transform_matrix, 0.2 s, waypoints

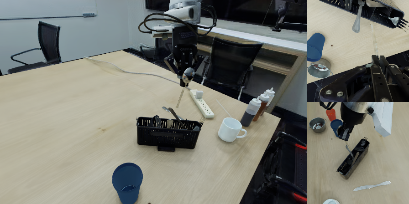R 557 188 314, -26 17 -95, -55 -84 0, 8. Camera 367 607 546, 48 -66 -58, -78 -62 5
matrix: 0.795 -0.547 -0.261 0.557 -0.520 -0.837 0.170 0.188 -0.312 0.000 -0.950 0.314; gripper: 0.008

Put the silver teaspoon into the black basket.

matrix: 0.797 -0.547 -0.257 0.559 -0.521 -0.837 0.168 0.189 -0.307 0.000 -0.952 0.303; gripper: 0.000
